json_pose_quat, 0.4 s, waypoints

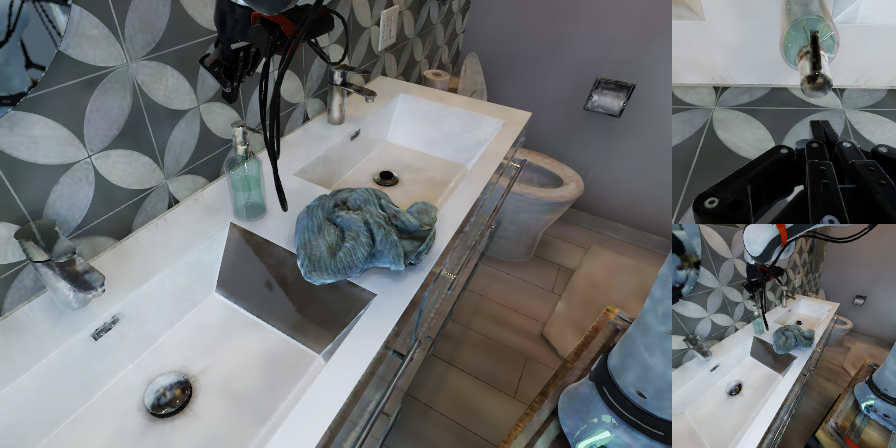R 663 212 243, 35 11 -93, -30 95 0, 0. Camera 61 493 518, 58 -49 -65, -64 -77 1
{"arm": {"position": [0.663, 0.212, 0.243], "rotation": [0.186, -0.151, 0.970, 0.029], "gripper": 0.000}}

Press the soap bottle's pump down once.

{"arm": {"position": [0.662, 0.212, 0.242], "rotation": [0.187, -0.152, 0.970, 0.030]}}
